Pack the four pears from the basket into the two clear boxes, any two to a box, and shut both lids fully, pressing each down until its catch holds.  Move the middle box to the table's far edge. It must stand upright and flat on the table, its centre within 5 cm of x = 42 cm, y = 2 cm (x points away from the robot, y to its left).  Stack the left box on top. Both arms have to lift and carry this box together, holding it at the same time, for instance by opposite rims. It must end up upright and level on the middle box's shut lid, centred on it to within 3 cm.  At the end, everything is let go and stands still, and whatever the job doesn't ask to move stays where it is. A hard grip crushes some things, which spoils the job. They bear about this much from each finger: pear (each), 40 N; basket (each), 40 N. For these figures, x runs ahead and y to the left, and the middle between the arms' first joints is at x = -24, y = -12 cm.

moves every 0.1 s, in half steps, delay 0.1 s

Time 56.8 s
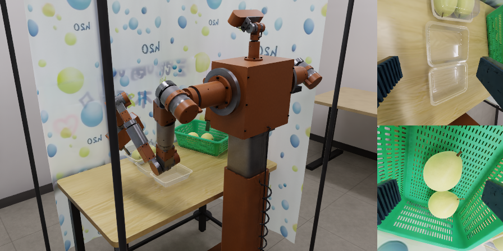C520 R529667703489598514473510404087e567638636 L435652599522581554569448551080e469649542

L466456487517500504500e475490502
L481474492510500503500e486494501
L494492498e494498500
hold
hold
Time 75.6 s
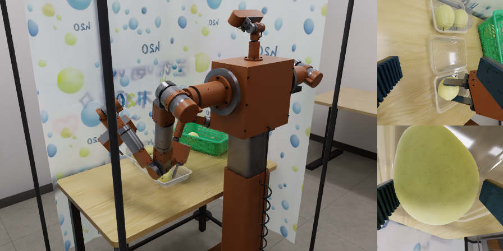C520 R471685596469592474591520462082e567643621 L429652597520575563570444544080e468651538

R511398512
R505402507
R502428504
R497454503
R499480502
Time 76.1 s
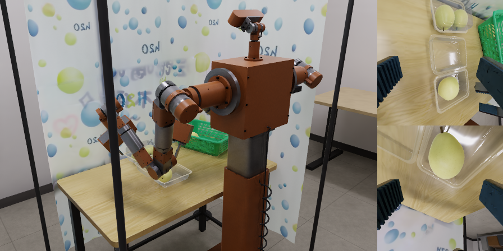C520 R473662599468591475590521462082e561638624 L429652597520575563570444544080e468651538

R500494500
hold
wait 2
R504498514498510499505
R508498528495518496506
R514496549492530491500
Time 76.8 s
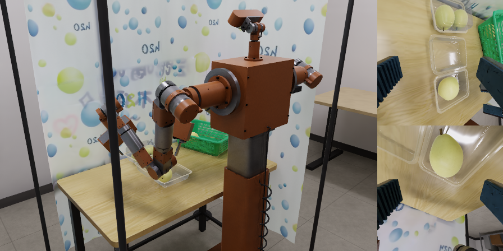C520 R474660600468591475589519458086e561637624 L429652597520575563570444544080e468651538

R521494568490542487500e507500529
R526490587487554484500e509498539
R532488608486564480500
R533486612483568480500
R534486615483570480500
